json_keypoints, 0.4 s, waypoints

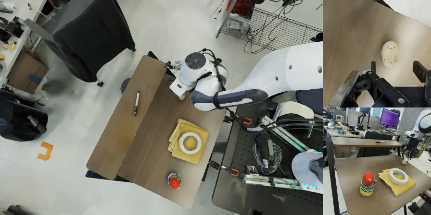R 648 -143 73, 1 0 -100, -93 -38 -1, 70. Camera 643 166 949, 9 -21 -97, -92 -38 0
{"arm": {"points": [646.9, -142.7, 192.9, 689.5, -125.8, 73.3, 606.4, -159.5, 72.5]}}

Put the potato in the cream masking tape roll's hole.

{"arm": {"points": [650.9, -144.7, 161.9, 692.3, -126.3, 42.1, 610.5, -162.3, 41.6]}}
